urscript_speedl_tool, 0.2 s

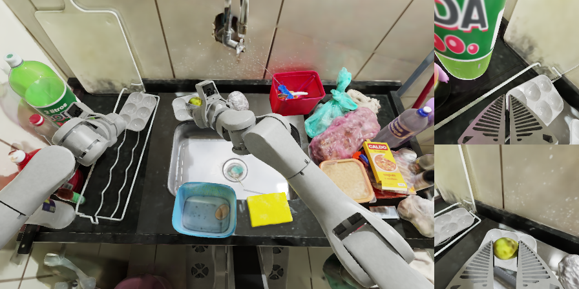R -78 651 478, -39 62 68, 87 1 49, 49. L -345 677 409, -20 78 59, 67 -33 66, 5. Camera 735, 0 90 44, 100 1 0

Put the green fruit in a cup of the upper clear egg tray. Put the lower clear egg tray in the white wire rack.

speedl(in_tool([-0.072, -0.001, 0.088, 0.00, 0.00, 0.00]), a=5) # right
rq_move(173) # right
speedl(in_tool([0.001, -0.002, 0.003, 0.00, 0.00, 0.00]), a=5) # left
rq_move(250) # left
